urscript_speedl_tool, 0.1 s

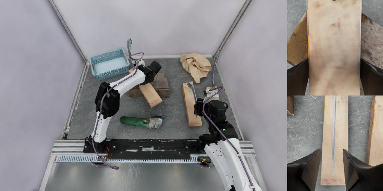R 307 712 327, 0 51 86, 100 1 0, 39. L -38 740 535, -33 72 62, 88 -1 48, 81. Camera 855, -3 87 49, 100 3 0

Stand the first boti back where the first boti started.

speedl(in_tool([0.000, 0.000, 0.000, 0.00, 0.00, 0.00]), a=5) # right
rq_move(140) # right
speedl(in_tool([0.079, 0.003, -0.077, 0.00, 0.00, 0.00]), a=5) # left
rq_move(139) # left
